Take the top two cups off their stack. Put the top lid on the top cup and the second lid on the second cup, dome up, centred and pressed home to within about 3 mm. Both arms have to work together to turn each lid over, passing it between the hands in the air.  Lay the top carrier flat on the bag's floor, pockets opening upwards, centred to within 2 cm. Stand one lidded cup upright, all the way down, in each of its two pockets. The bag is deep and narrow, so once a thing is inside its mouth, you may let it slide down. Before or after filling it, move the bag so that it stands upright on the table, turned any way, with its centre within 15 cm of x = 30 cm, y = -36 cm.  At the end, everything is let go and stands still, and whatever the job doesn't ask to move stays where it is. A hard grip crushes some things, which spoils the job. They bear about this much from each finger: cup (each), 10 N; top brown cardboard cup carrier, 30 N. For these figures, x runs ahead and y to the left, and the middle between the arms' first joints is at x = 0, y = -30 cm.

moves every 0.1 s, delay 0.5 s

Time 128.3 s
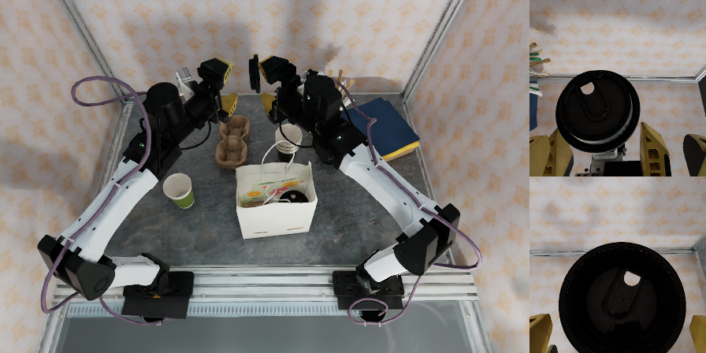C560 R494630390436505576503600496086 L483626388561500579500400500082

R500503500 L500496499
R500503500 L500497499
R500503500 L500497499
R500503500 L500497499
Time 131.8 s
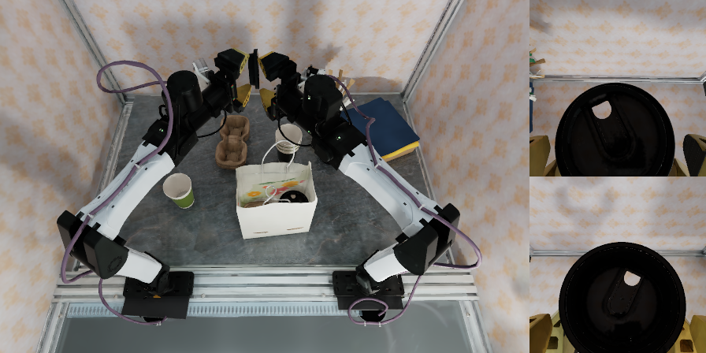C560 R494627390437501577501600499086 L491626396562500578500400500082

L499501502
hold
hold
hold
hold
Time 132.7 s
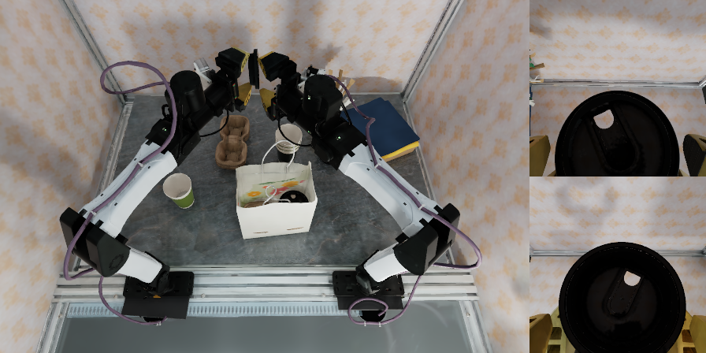C560 R494627390437501577501600499086 L491627398560499580499400500082

L500501499500500501490
L500500499500500500490
L500500499500500500490
R500502500 L500500499500500500495
L500500499500500501495
L500500499500500500495
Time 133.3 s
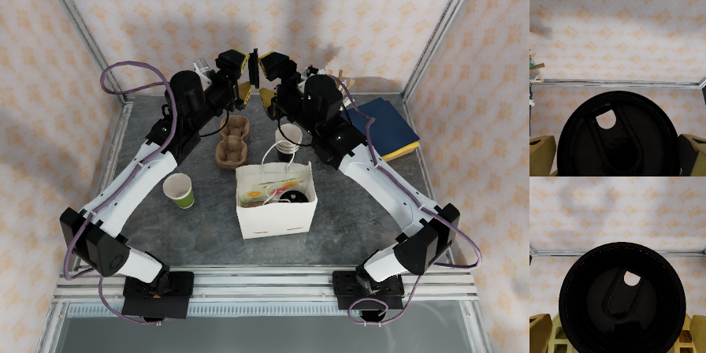C560 R494627390437501577500600499086 L491627398560499580499400500074

L500500499500500500505
hold
hold
hold
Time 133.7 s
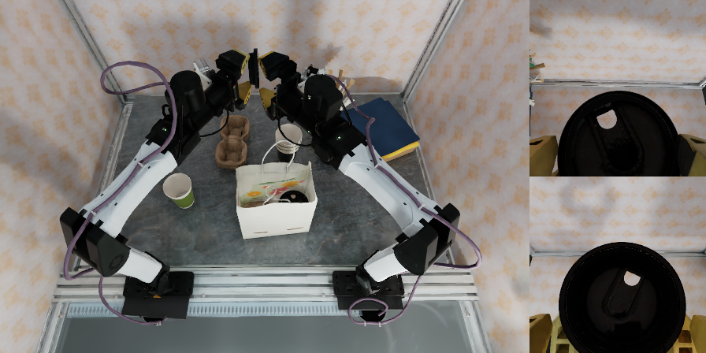C560 R494627390436501577500600499086 L491627398560499580499400500072

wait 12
R500501500499500500514
R500502500499500500507
R500501500499500500505
hold
hold
hold
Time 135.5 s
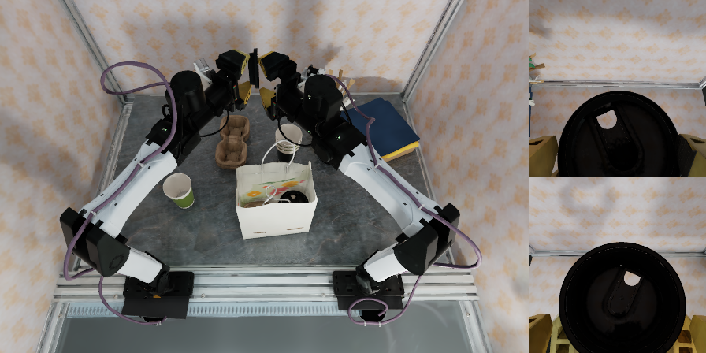C560 R494627390437501577500600499087 L491627398560499580499400500072

R501499499
R503499499
R511499495 L498500499500501501500
R518499492 L496500498
R530500488501499497500 L483503494501501506500
R541498487502499494500 L471503490502501511500
R532490489504498496500 L473503491502501510500
R532487487507497493500 L471512491501502515500
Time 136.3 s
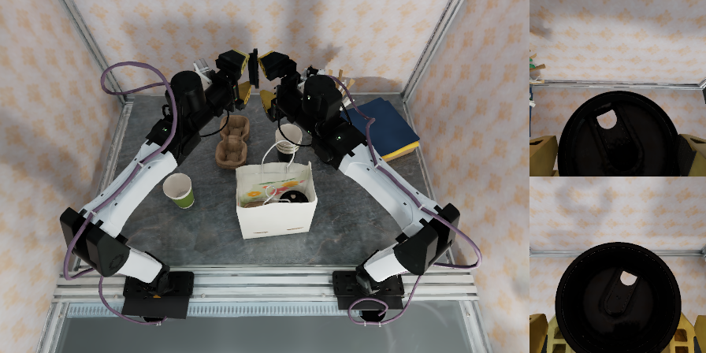C560 R494628390437502577501600498092 L491628398560500580499400501072

R533490487508495490500 L473526490499503519500
R536495489507496488500 L472536491497503521500
R538497489508496484500 L473540488497503523500
R536499486508494482500 L475541484498504525500
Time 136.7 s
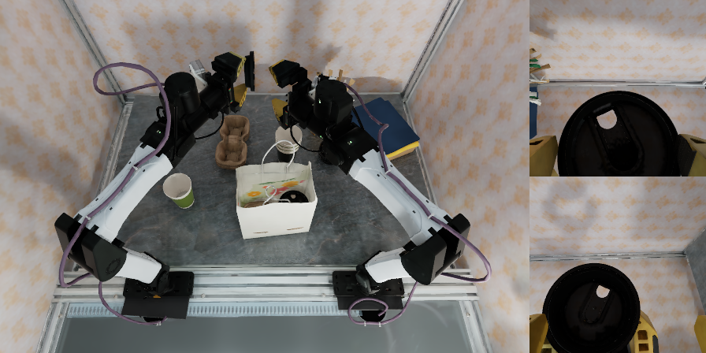C560 R502633388438510578506600493092 L487627396560501580502400499072

R529498488508494484500 L481537486498503522500
R526500488509495482500 L480540485498503524500
R523501489510495480500 L477544485498503526500
R518496491510495484500 L480539488497503522500
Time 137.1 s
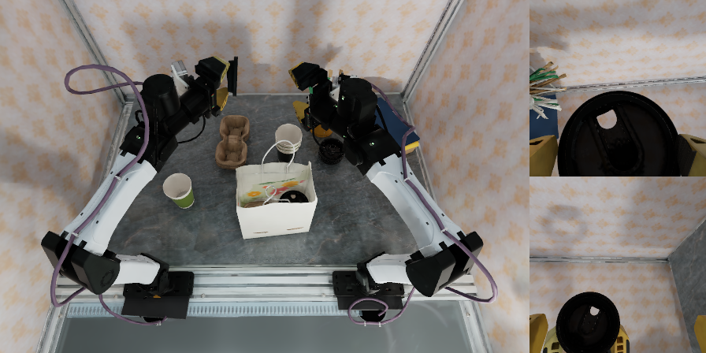C560 R514634387439515578516598493092 L478629392560506580515401497072

R519497492511496483500 L478540487497503523500
R520498493512497481500 L477541485498503524500
R516494494512497485500 L479538487498503520500
R519497495512498483500 L477539485498503522500
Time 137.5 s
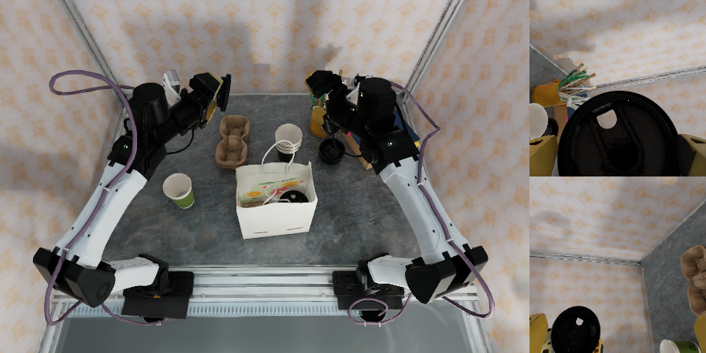C560 R524640385441526576534594494092 L472637387559517579534406495072

R521503497511498480500 L476540484498503524500
R519501498510499483500 L480535487497503520500
R521503499510500482500 L476538486498502522500
R524505499511500480500 L472541485498501524500
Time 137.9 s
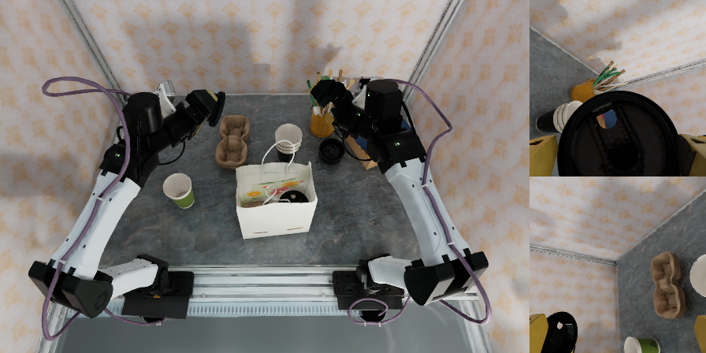C560 R530646384444535575550587497092 L466646383555528578551414494072

R522501500511501483500 L476537487497501521500
R523502500511501481500 L473537487498500523500
R525502501512501479500 L470539487499500525500
R522500501511501482500 L472538489498499522500
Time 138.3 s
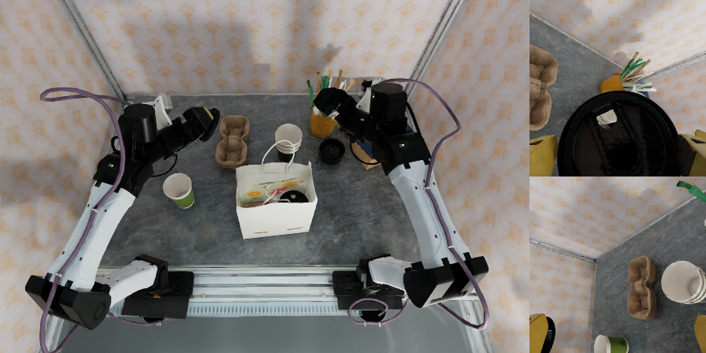C560 R535650383448541575563577501092 L461653378552537577566425491072

R524501502511501482500 L471539487497498521500
R524501503511501481500 L470541487498499522500
R523499503511502482500 L471541488497498520500
R523499503511502481500 L469542487497498521500
